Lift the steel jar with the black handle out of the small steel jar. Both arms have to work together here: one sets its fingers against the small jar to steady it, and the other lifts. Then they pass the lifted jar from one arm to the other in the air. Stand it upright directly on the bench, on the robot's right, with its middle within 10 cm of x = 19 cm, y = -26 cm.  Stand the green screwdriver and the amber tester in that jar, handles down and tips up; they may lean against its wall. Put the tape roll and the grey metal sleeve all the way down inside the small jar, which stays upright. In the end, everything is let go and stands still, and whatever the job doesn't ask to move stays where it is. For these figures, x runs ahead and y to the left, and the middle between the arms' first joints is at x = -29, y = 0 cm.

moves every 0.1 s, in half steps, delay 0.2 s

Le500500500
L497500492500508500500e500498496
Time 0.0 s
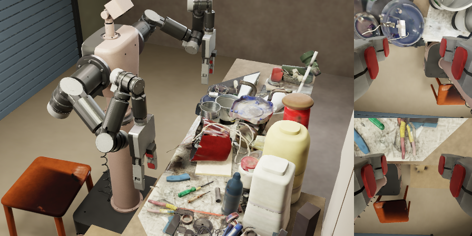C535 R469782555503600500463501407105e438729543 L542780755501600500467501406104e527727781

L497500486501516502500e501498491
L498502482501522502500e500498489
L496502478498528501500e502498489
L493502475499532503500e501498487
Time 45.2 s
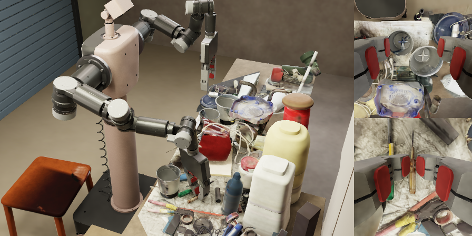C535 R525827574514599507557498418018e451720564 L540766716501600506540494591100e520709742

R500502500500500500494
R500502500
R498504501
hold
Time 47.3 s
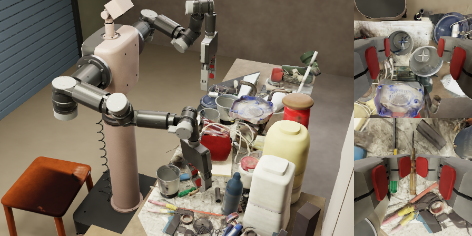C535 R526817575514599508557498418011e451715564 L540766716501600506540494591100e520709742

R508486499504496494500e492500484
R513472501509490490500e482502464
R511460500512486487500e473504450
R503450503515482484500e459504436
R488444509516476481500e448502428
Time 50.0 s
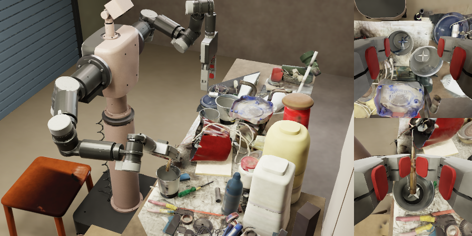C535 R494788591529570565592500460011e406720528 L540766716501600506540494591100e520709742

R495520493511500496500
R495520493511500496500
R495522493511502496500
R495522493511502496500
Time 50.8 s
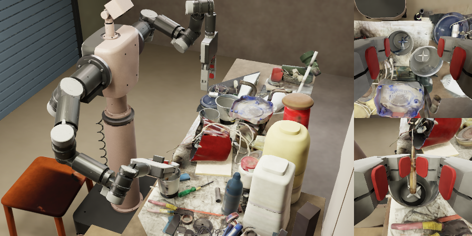C535 R492796587534556576591499460011e403730529 L540766716501600506540494591100e520709742

R499510498506502498512
R498502501503500501512
R498498501500500500508
R502498499
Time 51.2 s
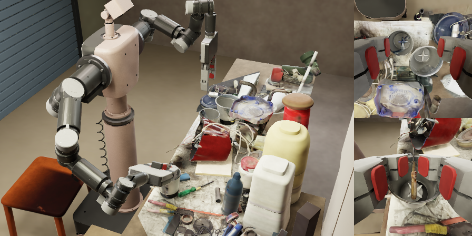C535 R492798587535551579591500459023e404733530 L540766716501600506540494591100e520709742

R499498498
R500496500
R502486495500500500510
R503478490500500500508
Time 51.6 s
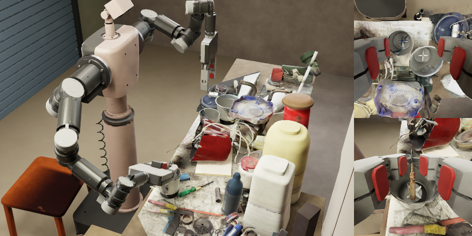C535 R492798587535551578591500459028e404732530 L540766716501600506540494591100e520709742

R504482492
R503480497495502504511
R504476499489504506511
R503478503489504504511
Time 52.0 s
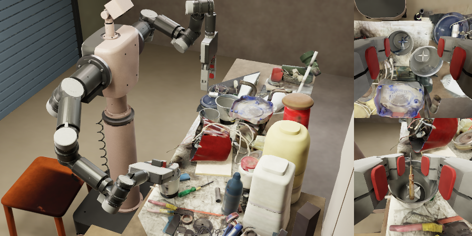C535 R492793586534554577591501459046e403729529 L540766716501600506540494591100e520709742

R505482502488504507508
R504482505488504507511
R506482504487504505508
R504484505485504506510
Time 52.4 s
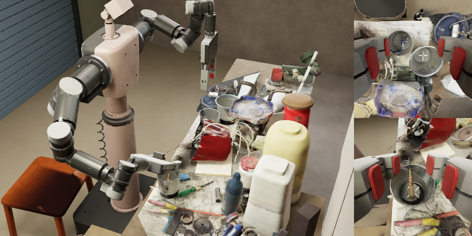C535 R493789587534562571590502455064e401724527 L540766716501600506540494591100e520709742

R505482507487506505507
R505480507487504505510
R504482505488504507508
R507482506488504507511
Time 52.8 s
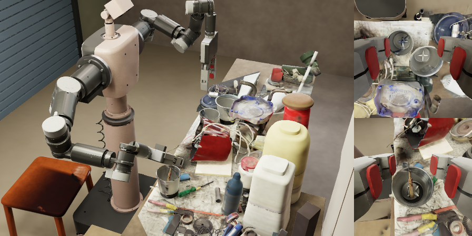C535 R495786587534571562587501451080e402719527 L540766716501600506540494591100e520709742

R507482506487504505508
R507482506487504505511
R505484507488504507508
R505484507487504505510
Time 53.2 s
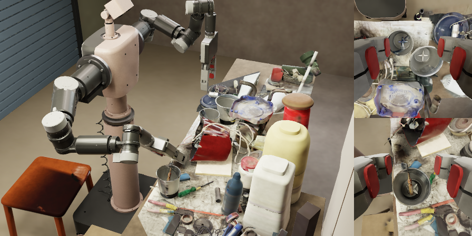C535 R495783589532577555586501449096e405715527 L540766716501600506540494591100e520709742

R505484507487504505508
R504488505492502503500
R503496503
hold
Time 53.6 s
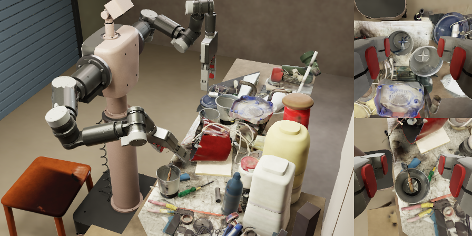C535 R496779590530583548585500447106e410712528 L540766716501600506540494591100e520709742

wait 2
R506500498e500500500
R523504492497504499500e514500503
R545508483496508500500e529502510
R564510478494512500500e547502519
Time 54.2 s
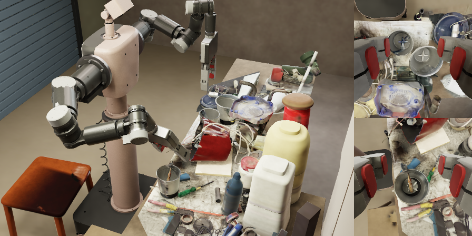C535 R498781589530583547584500446106e413711530 L540766716501600506540494591100e520709742

R579514477492514503500e560500525
R585520477493516505500e571500536
R587524483491518505500e573500543
R581530489490520508500e577498553
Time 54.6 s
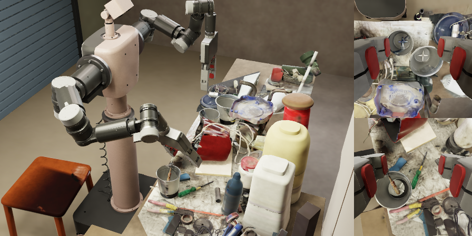C535 R517785582534587537576498435106e426712536 L540766716501600506540494591100e520709742

R573536495489520510500e576498562
R560542501490520514500e575496570
R540548509491518516500e566496576
R520554514489518517500e558496577
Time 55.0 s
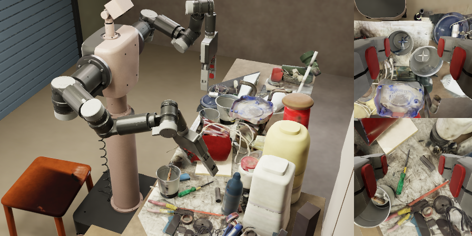C535 R530792580531591526566498425106e440711548 L540766716501600506540494591100e520709742

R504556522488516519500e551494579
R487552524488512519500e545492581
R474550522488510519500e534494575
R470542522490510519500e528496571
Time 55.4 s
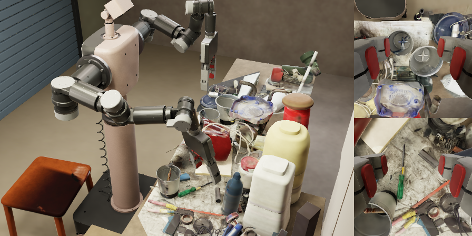C535 R530806584519597513556500417106e451710565 L540766716501600506540494591100e520709742

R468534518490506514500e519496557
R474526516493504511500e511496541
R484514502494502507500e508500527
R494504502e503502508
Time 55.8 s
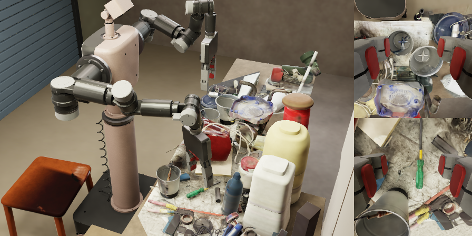C535 R525812586509599506552500414106e455709575 L540766716501600506540494591100e520709742

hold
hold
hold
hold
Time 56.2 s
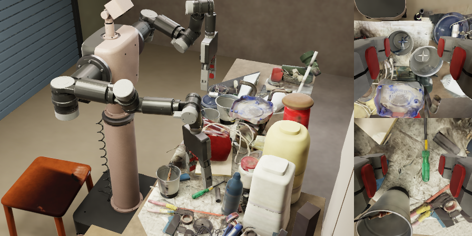C535 R525812587509599505552500414106e456709577 L540766716501600506540494591100e520709742

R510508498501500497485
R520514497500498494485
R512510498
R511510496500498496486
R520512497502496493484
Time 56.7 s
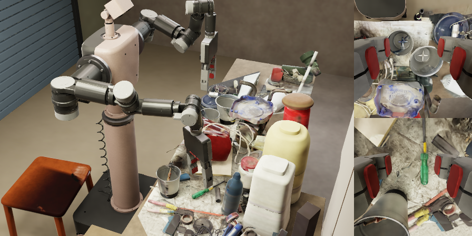C535 R527814587511599506553499415091e456710576 L540766716501600506540494591100e520709742

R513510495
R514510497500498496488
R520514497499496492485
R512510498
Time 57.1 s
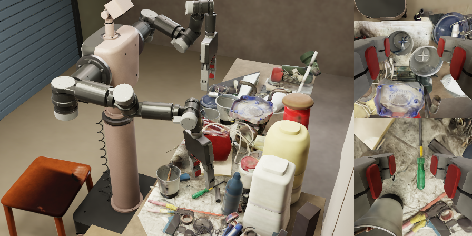C535 R530816586515599507554497416062e455712574 L540766716501600506540494591100e520709742

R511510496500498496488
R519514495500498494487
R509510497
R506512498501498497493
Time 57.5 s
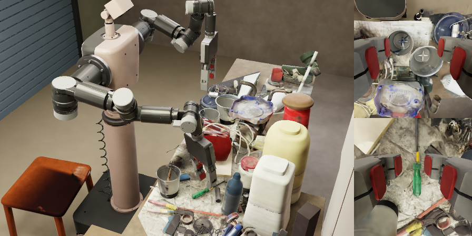C535 R534819586520598507556494417047e454715572 L540766716501600506540494591100e520709742

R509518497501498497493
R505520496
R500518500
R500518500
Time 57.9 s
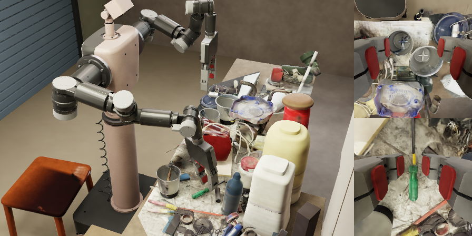C535 R535823585521597507557494418039e454717572 L540766716501600506540494591100e520709742

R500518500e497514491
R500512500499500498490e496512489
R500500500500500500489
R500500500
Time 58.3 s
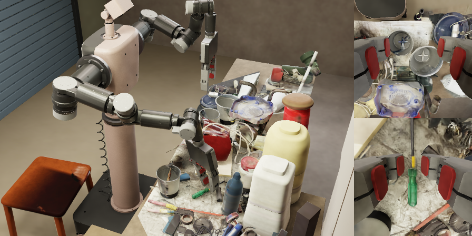C535 R537824586523597507557493418024e454719572 L540766716501600506540494591100e520709742

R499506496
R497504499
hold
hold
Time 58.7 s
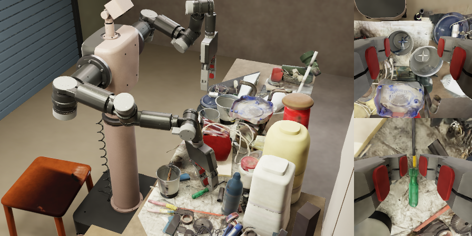C535 R536825585522597507557493418027e454719571 L540766716501600506540494591100e520709742

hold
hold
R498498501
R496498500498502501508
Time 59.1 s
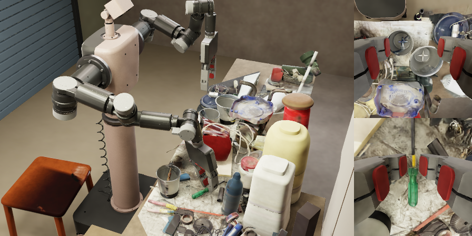C535 R536825585523597507557493418027e454719571 L540766716501600506540494591100e520709742

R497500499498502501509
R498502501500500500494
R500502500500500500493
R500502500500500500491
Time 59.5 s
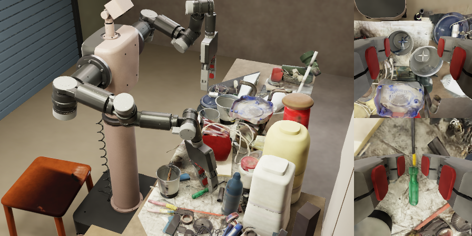C535 R536825585522597506556493418030e454719570 L540766716501600506540494591100e520709742

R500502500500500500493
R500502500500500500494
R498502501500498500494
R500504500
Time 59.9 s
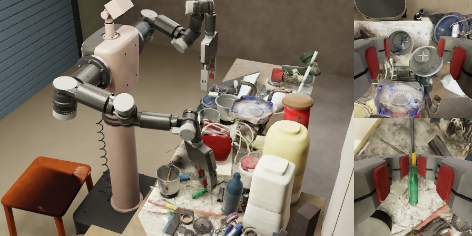C535 R535825585522597506556493418015e454719571 L540766716501600506540494591100e520709742

hold
R498490501
R499480503
R501476504
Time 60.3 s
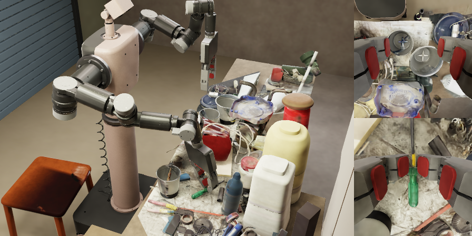C535 R535826585522597507557493418015e454719571 L540766716501600506540494591100e520709742

R503474508
R503474508
R501472508
R502482506
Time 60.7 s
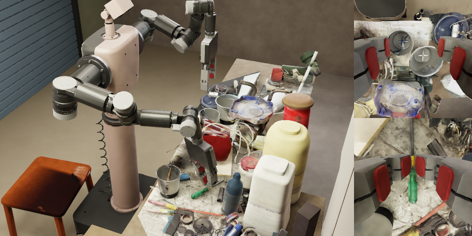C535 R535820586522597506557493418015e454717571 L540766716501600506540494591100e520709742

R503482501
R499476503
R501484502
R502496499
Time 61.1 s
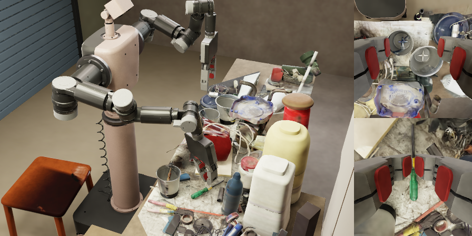C535 R536815587522597507557493418015e454715571 L540766716501600506540494591100e520709742

hold
hold
hold
hold
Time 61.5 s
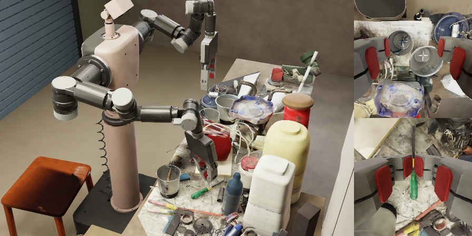C535 R536815587522597507557493418015e454714571 L540766716501600506540494591100e520709742

hold
R498496501500500500530
R500494500500502500531
R500494500500502500539
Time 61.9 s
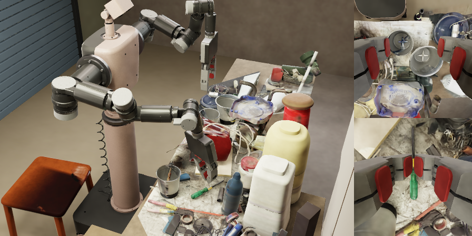C535 R536815587522597507557493418041e454714571 L540766716501600506540494591100e520709742

R500494500500500500529
R500494500500500500539
R500494500500500500530
R502496499500500500510
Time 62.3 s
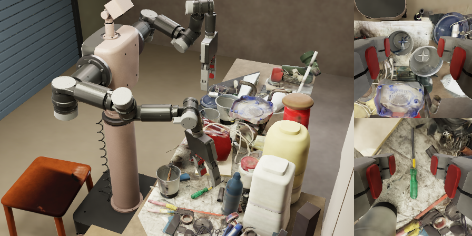C535 R536813587522597506556493418100e454713571 L540766716501600506540494591100e520709742

hold
hold
hold
hold
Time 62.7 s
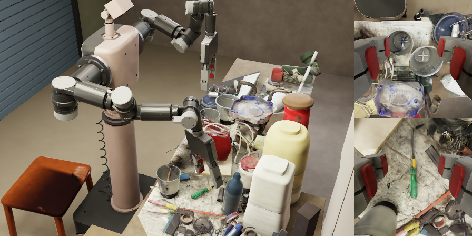C535 R536813587522597507556493418106e454713571 L540766716501600506540494591100e520709742

R499510496503500501469
R495520493504498500469
R496516495
R498516494502500499481
R499518496503500501477
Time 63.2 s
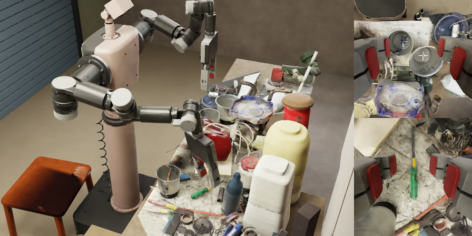C535 R535815586522597509557495418075e454714570 L540766716501600506540494591100e520709742

R498516494
R499510496502500499500e497508492
R497510499502500499488e495510487
R497512499502500499489
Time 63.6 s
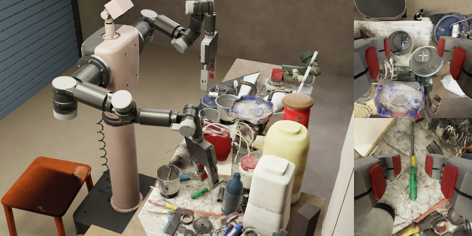C535 R535819585522597510557496418046e453716569 L540766716501600506540494591100e520709742

R499512498
R499510496
R497508499
R499508498
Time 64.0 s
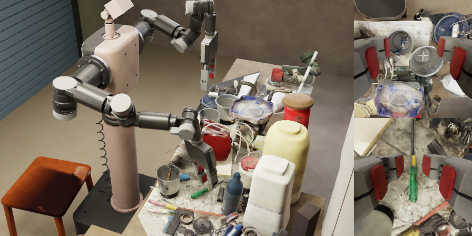C535 R535821585522597511557496418042e453718568 L540766716501600506540494591100e520709742

R499508498
R500508500
R500508500
R498506501500500500495
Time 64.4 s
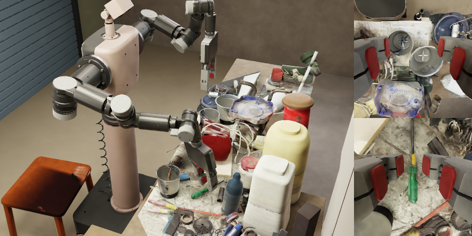C535 R535822585522597511557496418041e453719567 L540766716501600506540494591100e520709742

R498506501500500500495
R499504498
R499504498
R500506500
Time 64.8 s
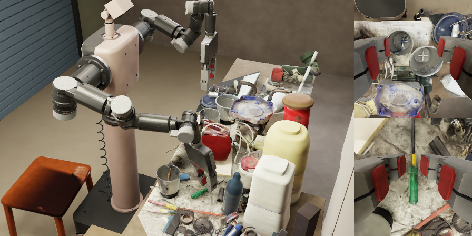C535 R535824585522597511557496418036e452720567 L540766716501600506540494591100e520709742

R500506500
R499504498
R498504501501500502495
R500504500500500500494
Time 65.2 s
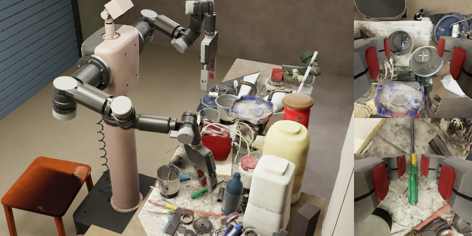C535 R534825585522597511557497418033e453720568 L540766716501600506540494591100e520709742

R500502500500500500493
R499504498500500500492
R501502502500500500492
R501502502500500500494
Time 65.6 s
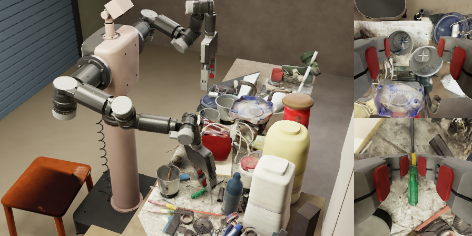C535 R534825585522597511557497418020e453720568 L540766716501600506540494591100e520709742

R500502500
R500504500
hold
R500502500
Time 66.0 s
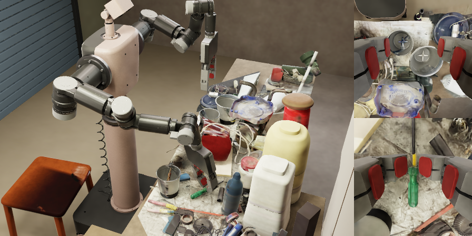C535 R535826585522597511557496418016e453720568 L540766716501600506540494591100e520709742

hold
hold
hold
hold
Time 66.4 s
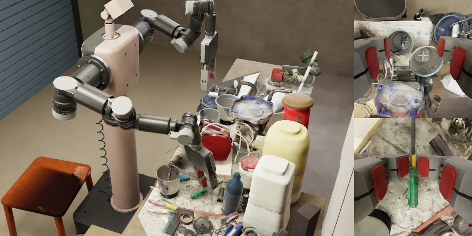C535 R535826585522597511557496418016e453721568 L540766716501600506540494591100e520709742

R500498500500500500512
R500496500500500500512
R500496500500500500513
R500496500500500500509
R500498500500500500495
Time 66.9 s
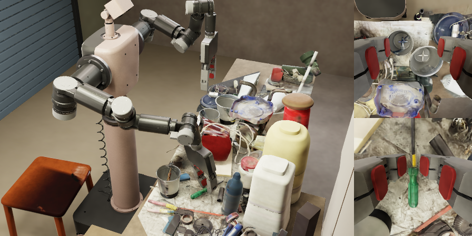C535 R534826585522597511557496418034e453720568 L540766716501600506540494591100e520709742

R500502500500500500493
R500504500500500500492
R500502500500500500494
R499502498500500500494
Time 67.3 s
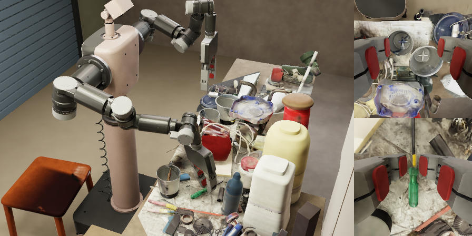C535 R534825585522597511557496418021e453720568 L540766716501600506540494591100e520709742

R500502500500500500494
R500502500
R500504500
hold
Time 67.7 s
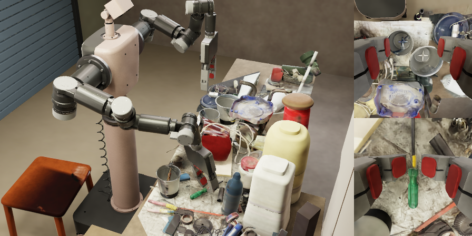C535 R534826584522597511557496418014e453721568 L540766716501600506540494591100e520709742

hold
hold
hold
hold
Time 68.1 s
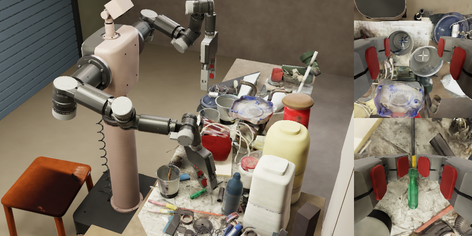C535 R535826585522597511557497418016e453720568 L540766716501600506540494591100e520709742

R501488502
R500480500
R501476504
R501474508
R503474508
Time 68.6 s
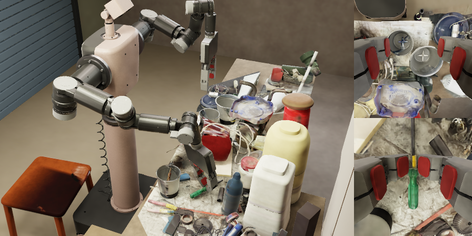C535 R534823585522597511557496418015e453719568 L540766716501600506540494591100e520709742

R502472506
R501482504
R503484501
R501476504
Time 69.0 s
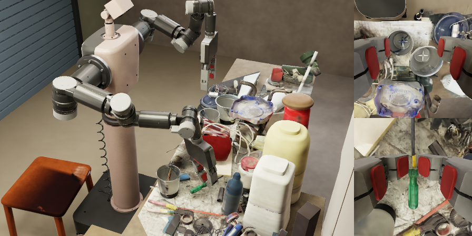C535 R535818586522597511557496418015e453717568 L540766716501600506540494591100e520709742

R501484502
hold
hold
hold
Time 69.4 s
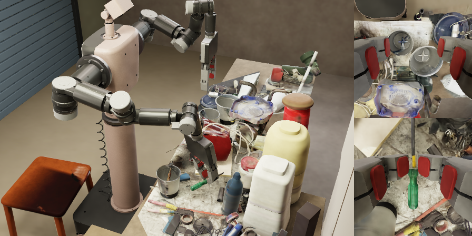C535 R535815587522597511557496418015e453715567 L540766716501600506540494591100e520709742

R502494499502498499500e499500496
R504480499507494495500e489498476
R504460499511488490500e477498449
R495444498514482486500e464498430
R480432499515476484500e449498419
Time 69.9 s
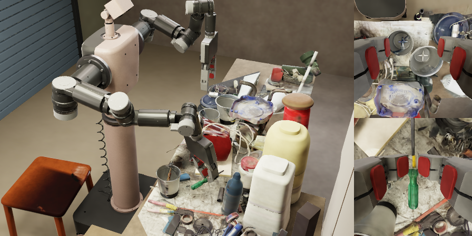C535 R535809587526595519563498422016e448715559 L540766716501600506540494591100e520709742

R455428500515472484500e436496413
R430428507518468485500e424496415
R409432512517466487500e416494422
R393438522516468490500e413492432
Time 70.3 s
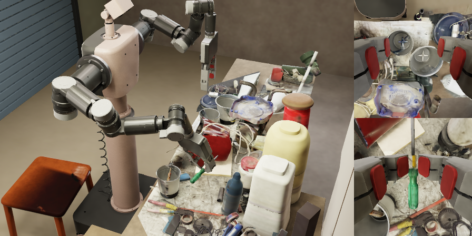C535 R527795589531588535577499436016e437714545 L540766716501600506540494591100e520709742

R388446526514472491500e415494444
R395456528514476493500e422494456
R417468522511482496500e443494472
R450482510506490498500e467496486
